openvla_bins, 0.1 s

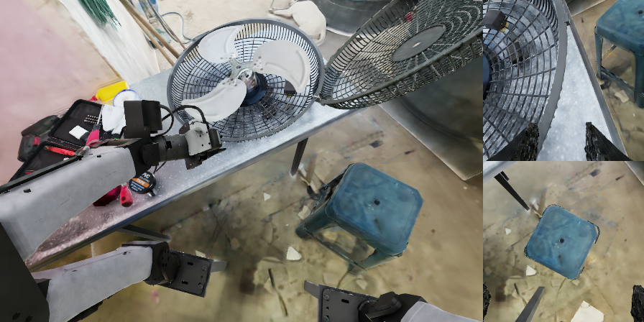R 449 -33 241, 17 -4 98, 98 13 -16, 94. L -57 -45 538, 80 -13 59, 24 97 -11, 34. Camera 557, -10 -44 -89

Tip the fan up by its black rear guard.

128 128 128 128 128 128 255 131 128 132 128 129 130 86
